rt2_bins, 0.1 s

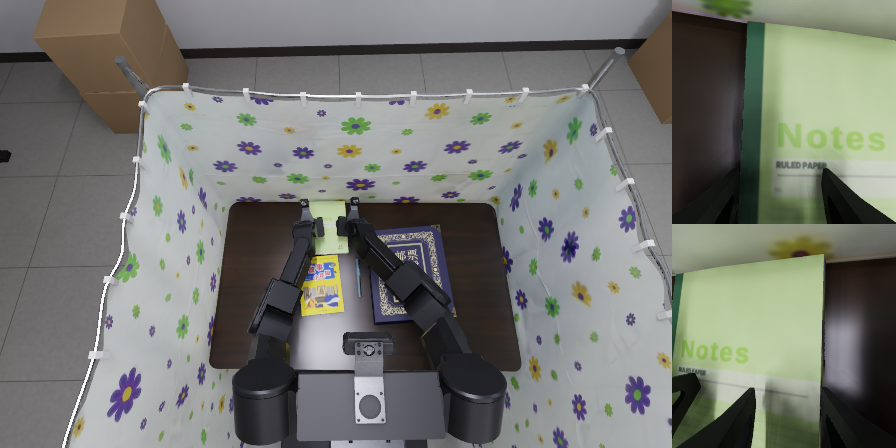R 577 36 28, 51 36 -78, 10 -93 -36, 39. L 573 147 20, 51 -8 -85, 6 -99 13, 50. Camera 26 51 1289, 40 1 -92, -1 -100 -1

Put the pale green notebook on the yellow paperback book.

0 128 128 128 128 128 128 156 127 126 128 123 128 126 126
